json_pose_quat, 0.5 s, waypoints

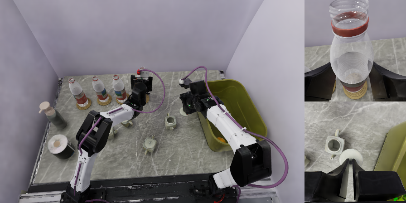R 361 -204 176, 59 23 -77, 36 -93 0, 7. L 566 9 181, 100 -8 -6, -8 -99 -6, 61. Camera -124 -5 955, 57 -4 -82, -6 -100 0
{"right": {"position": [0.361, -0.204, 0.176], "rotation": [0.063, -0.926, -0.172, -0.331], "gripper": 0.007}, "left": {"position": [0.566, 0.009, 0.181], "rotation": [0.007, 0.725, -0.051, 0.686], "gripper": 0.061}}

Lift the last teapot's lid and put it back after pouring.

{"right": {"position": [0.363, -0.144, 0.142], "rotation": [0.076, -0.916, -0.197, -0.341], "gripper": 0.000}, "left": {"position": [0.567, 0.013, 0.137], "rotation": [0.018, 0.725, -0.027, 0.688], "gripper": 0.057}}
